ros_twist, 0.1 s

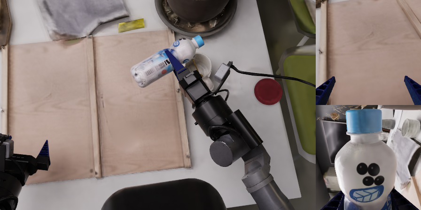R 482 -108 226, 93 36 0, 5 -12 -99, 56. L 342 318 92, 78 -21 -58, -26 -96 -1, 103. Camera 136 -24 1116, 24 -4 -97, -15 -99 0

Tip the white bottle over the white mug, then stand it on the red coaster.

right_twist: {linear: {x: 0.006, y: -0.017, z: 0.028}, angular: {x: 0.23, y: 0.04, z: 0.01}}
right_gripper: {position: 0.016}
left_twist: {linear: {x: 0.000, y: 0.000, z: 0.000}, angular: {x: 0.00, y: 0.00, z: 0.00}}
left_gripper: {position: 0.103}
